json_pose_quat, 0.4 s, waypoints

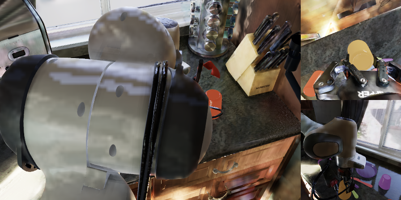R 391 -209 110, -3 2 -100, 34 94 1, 63. Camera -201 -12 860, 67 -20 -72, -29 -96 0
{"arm": {"position": [0.391, -0.209, 0.110], "rotation": [0.017, -0.171, -0.985, -0.009], "gripper": 0.063}}

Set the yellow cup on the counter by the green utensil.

{"arm": {"position": [0.384, -0.195, 0.086], "rotation": [0.002, -0.174, -0.985, 0.001], "gripper": 0.023}}
